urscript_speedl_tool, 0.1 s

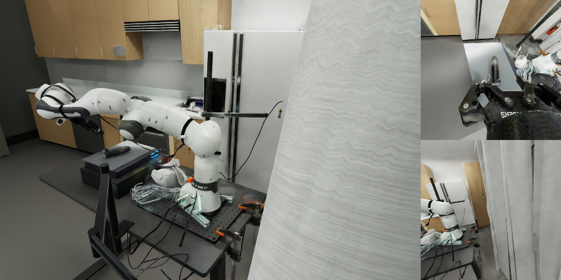R -600 472 1294, 61 75 27, 65 -27 -71, 75. Camera 750, 0 37 93, 100 0 0

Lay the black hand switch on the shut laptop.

speedl(in_tool([0.000, 0.000, 0.000, 0.00, 0.00, 0.00]), a=5)
rq_move(38)
